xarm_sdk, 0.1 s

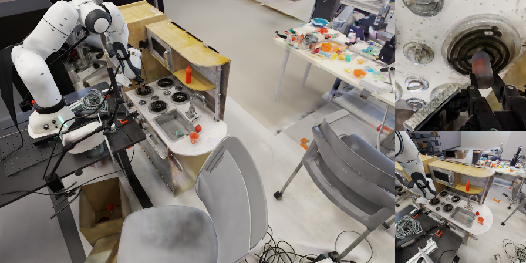R 535 245 77, 41 14 -90, -33 95 0, 27. Camera 96 -1190 1118, 36 59 -72, 85 -53 0
arm.set_servo_cartesian([534.6, 245.2, 77.1, -179.9, 25.6, -160.9])
arm.set_gripper_position(257)

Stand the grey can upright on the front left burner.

arm.set_servo_cartesian([540.0, 249.1, 71.7, -180.1, 25.7, -160.5])
arm.set_gripper_position(0)
